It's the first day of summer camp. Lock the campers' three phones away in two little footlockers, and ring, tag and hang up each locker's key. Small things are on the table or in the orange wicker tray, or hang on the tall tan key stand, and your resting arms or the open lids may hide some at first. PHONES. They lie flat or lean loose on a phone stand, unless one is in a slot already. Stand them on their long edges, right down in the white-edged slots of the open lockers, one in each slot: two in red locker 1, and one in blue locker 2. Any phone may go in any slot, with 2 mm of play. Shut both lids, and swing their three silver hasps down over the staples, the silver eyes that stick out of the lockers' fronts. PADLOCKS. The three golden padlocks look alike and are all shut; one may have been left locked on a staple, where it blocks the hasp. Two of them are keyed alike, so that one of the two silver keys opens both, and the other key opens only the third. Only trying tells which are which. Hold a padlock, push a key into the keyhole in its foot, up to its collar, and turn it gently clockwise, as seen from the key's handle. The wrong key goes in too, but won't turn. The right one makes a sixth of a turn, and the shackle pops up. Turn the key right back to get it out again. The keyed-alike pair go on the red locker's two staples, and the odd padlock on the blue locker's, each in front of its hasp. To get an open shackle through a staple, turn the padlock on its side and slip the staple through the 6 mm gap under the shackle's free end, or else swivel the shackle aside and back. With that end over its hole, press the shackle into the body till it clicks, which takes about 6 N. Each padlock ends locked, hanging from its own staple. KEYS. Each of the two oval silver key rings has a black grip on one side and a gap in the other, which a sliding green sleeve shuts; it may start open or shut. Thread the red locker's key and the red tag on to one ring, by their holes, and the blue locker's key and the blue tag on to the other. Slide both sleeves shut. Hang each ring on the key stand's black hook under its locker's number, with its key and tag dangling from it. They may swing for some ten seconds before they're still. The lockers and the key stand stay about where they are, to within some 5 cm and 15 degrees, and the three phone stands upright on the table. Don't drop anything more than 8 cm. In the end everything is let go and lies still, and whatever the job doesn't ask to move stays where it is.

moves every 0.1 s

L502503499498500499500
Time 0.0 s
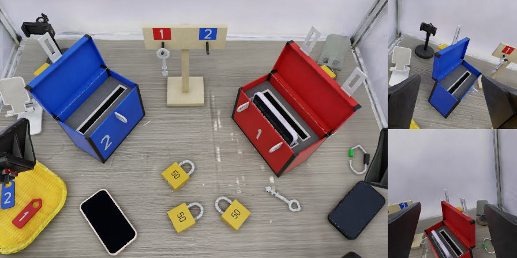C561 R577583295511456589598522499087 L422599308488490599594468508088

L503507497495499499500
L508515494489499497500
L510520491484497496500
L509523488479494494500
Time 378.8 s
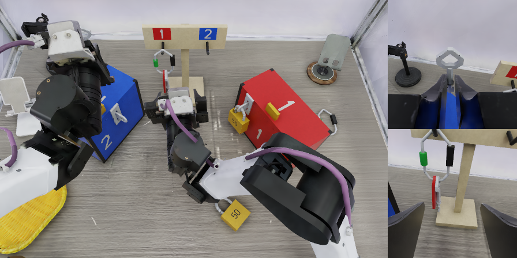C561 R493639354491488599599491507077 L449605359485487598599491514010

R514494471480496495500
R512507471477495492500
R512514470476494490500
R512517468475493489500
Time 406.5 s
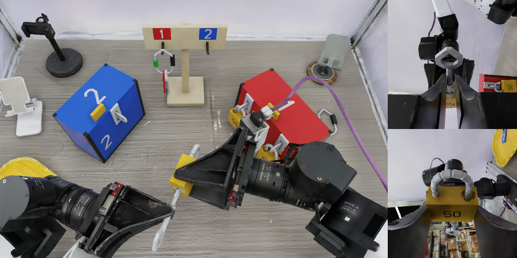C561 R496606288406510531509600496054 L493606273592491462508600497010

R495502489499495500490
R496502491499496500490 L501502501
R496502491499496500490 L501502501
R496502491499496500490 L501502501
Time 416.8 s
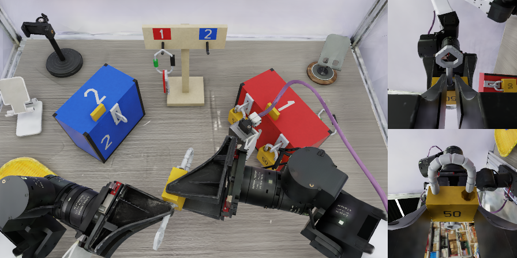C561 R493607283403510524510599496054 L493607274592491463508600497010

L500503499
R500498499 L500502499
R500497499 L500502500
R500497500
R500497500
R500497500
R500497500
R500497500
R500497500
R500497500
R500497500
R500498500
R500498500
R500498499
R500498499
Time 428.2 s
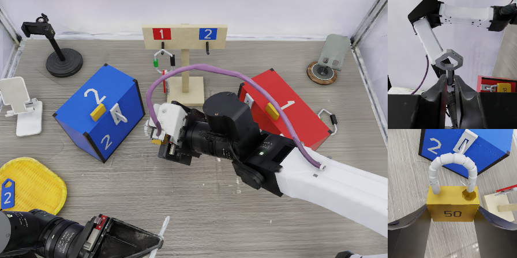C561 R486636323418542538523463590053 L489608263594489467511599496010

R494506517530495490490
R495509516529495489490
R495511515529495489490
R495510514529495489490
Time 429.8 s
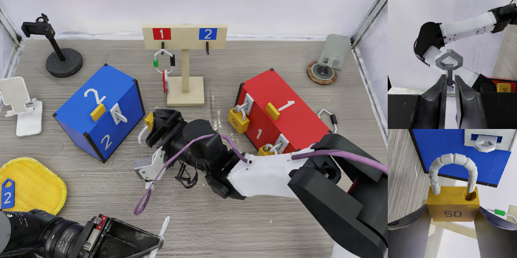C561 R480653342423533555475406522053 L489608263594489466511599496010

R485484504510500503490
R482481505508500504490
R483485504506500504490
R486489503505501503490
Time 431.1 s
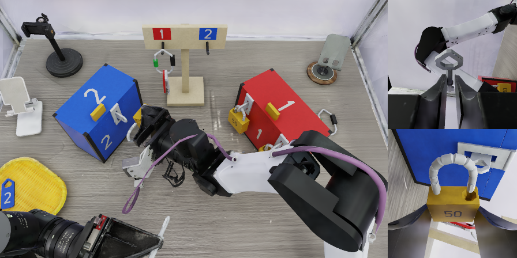C561 R473652344423529556475404515053 L489608263594489466511599496010

R496490500503501503490
R497492500502500503490
R499495501
R500498501
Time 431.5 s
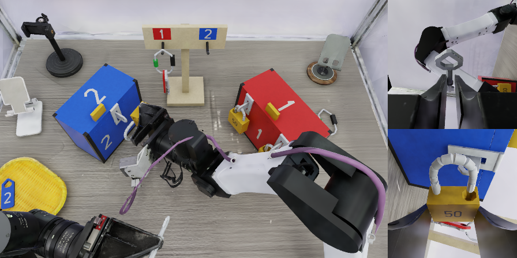C561 R471650344422525557478403513053 L489608263594489466511599496010

hold
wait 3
R498502501499501499490
R495503501
R493504501
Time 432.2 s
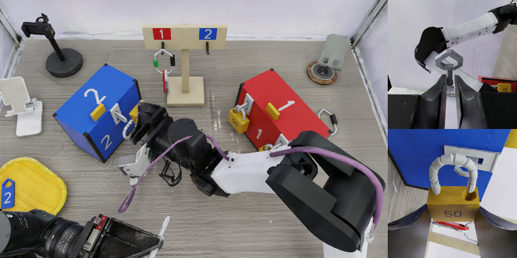C561 R471649344422524558479403512053 L489608263594489466511599496010

R493507500498502499490
R495508498498502498490
R497508497498502498490
R500506498
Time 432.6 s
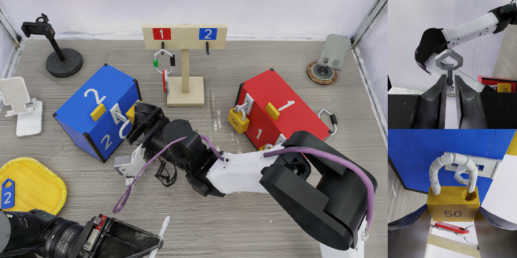C561 R469650345423524558479403512053 L489608263594489466511599496010

R501505498
R501505499
R501505498
R500505498
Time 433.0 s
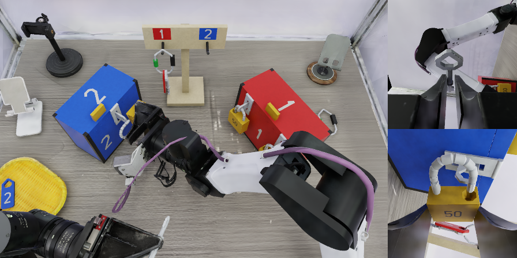C561 R469650345423525559478403512053 L489608263594489466511599496010

R500505498
R500504498
hold
hold
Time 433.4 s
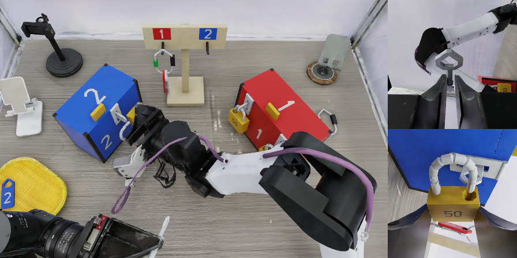C561 R469651344424526559477404514053 L489608263594489466511599496010

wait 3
R499499498
R497500496
R498500496
R498500497
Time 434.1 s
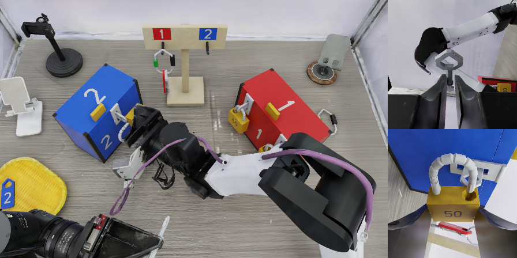C561 R468651343424527559477404514053 L489608263594489466511599496010

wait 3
R499500501
R497501502
R495501504
R493502505
R493502505
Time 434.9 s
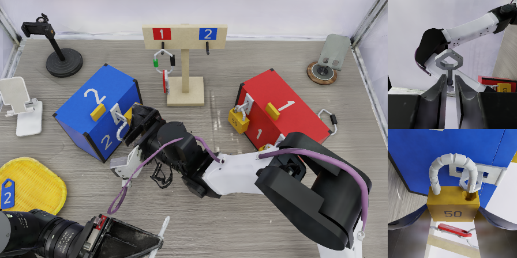C561 R467651344424526559478403514053 L489608263594489466511599496010

R493502504
R493503504
R493503504
R495503502
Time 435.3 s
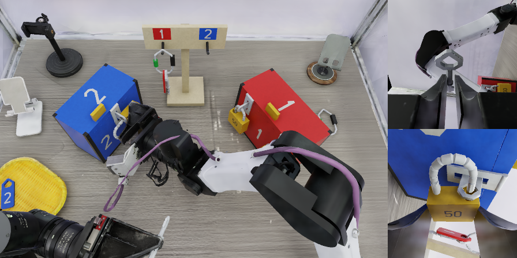C561 R465652345423526559478403513053 L489608263594489466511599496010

R498503501
R499502500
hold
hold
hold
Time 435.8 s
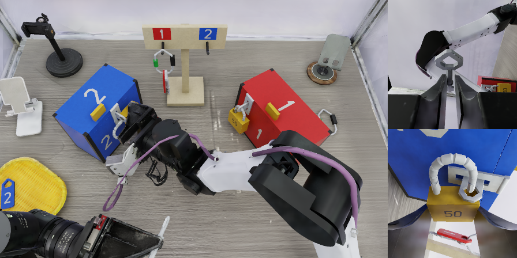C561 R465652346424526559478404514053 L489608263594489466511599496010

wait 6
R502500502500501500490
R504500504
R506500507500502500490
R508500509500503500490
R508500509
R507500508
R506500506
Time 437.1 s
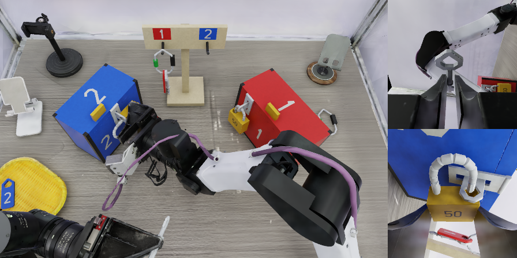C561 R465652346424526560477404514053 L489608263594489466511599496010

R506500506
R506500506
R507500509
R508500511500500500490
R508500513500498500490
R507500513500497500490
R505501509500497500490
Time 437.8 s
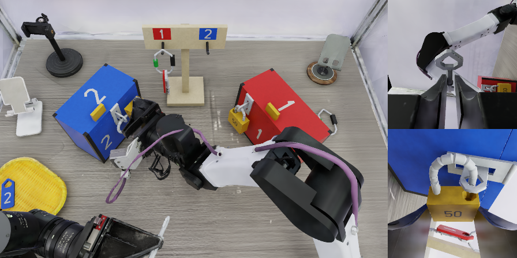C561 R467652350425526561478404515053 L489608263594489466511599496010

R501501504500496500490
R498500500500496500490
R498500499500496500490
hold
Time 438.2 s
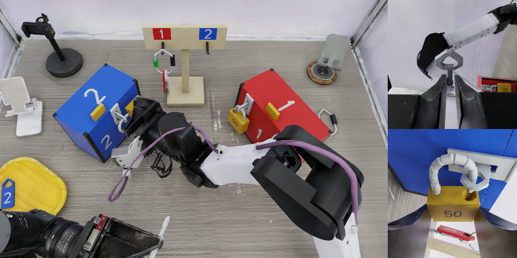C561 R467652350424526560478404515053 L489608263593489466511599496010

hold
hold
hold
hold
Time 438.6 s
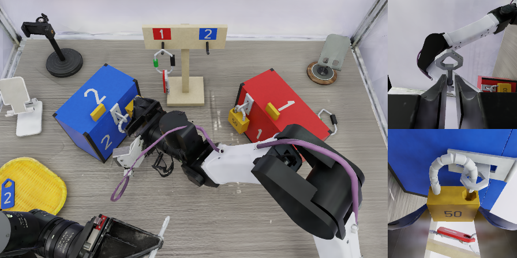C561 R467652350423526558478404515053 L489608263593489466511599496010

hold
hold
hold
R502501502498501501490
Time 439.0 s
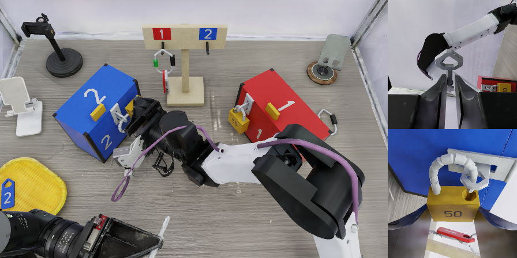C561 R467652350423526558478404515053 L489608263593489466511599496010

R503503504496503502490
R505505507491504505490
R507507509487506508490
R507510507482507511490
R505513503479508514490
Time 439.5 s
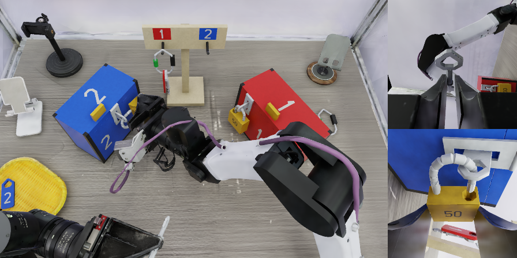C561 R469653352424527559484404524053 L489608263593489466511599496010

R502515498476508515490
R501516496474508516490
R501516495473508516490
R501516494473508517490
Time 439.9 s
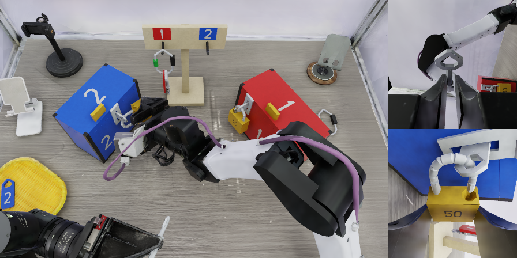C561 R469657351424530558498410544053 L489608263593489466511599496010

R500515493473509517490
R499513492473509517490
R498513491473509517490
R498512490473509517490
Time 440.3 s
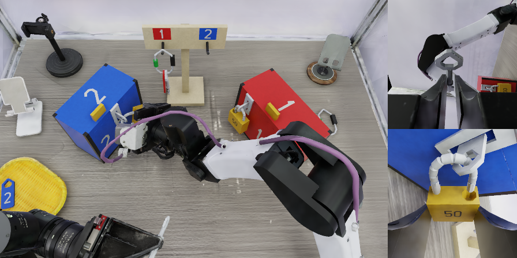C561 R469660349423532556514423562053 L489608263593489466511599496010

R497511489473509517490
R496511489473509517490
R496511488473509517490
R495510487473509517490
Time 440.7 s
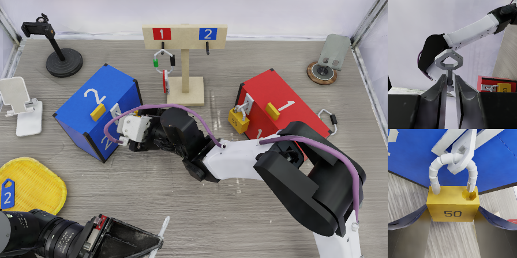C561 R468663346423533554529442576054 L489608263593489466511599496010

R493509485473509517490
R493508484472509517490
R492507484472509516490
R493507484473510516490
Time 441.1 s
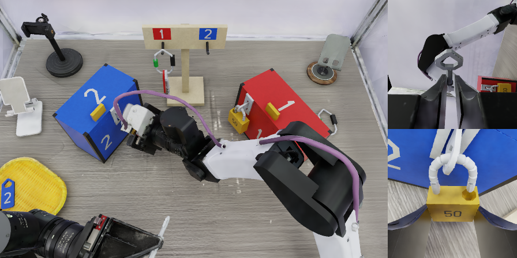C561 R466665343422534552541465584054 L489608263593489466511599496010

R495505487479508512490
R495504488481508511490
R495504488482507510490
R495504488482507510490
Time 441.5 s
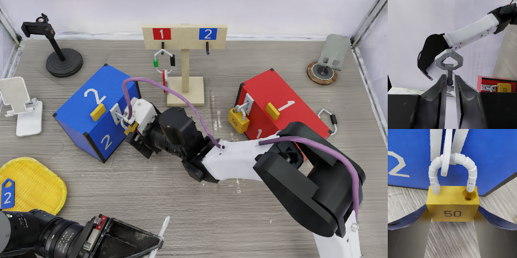C561 R465665341422535551549483586054 L489608263593489466511599496010

R495501489484506509490
R495499491486505508490
R496497493490504506490
R497495495493503504490
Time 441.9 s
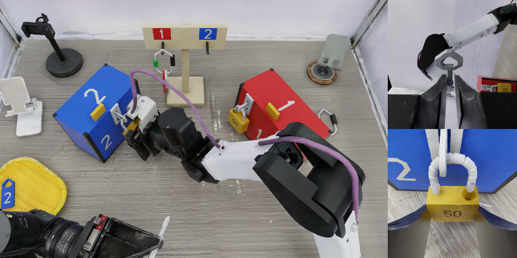C561 R464666339421535550552495585054 L489608263593489466511599496010

R497495496495503502490
R498495497496502502490
R498495497497502501490
R499495497497502501490
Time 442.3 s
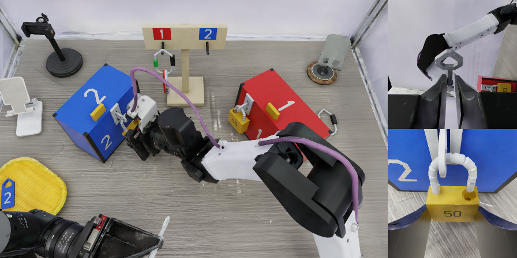C561 R464666339421536550553497585053 L489608263593489466511599496010

R499495497498502501490
R499495498
R500496498
R500496499
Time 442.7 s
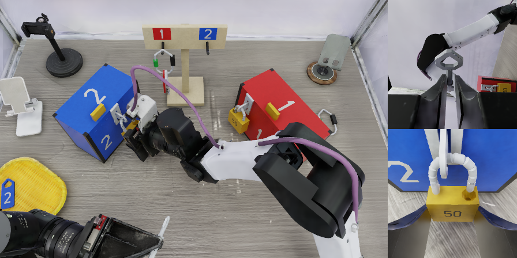C561 R463666338421536550553499585053 L489608263593489466511599496010

R500495500
R500495500
R500496500
R500496500
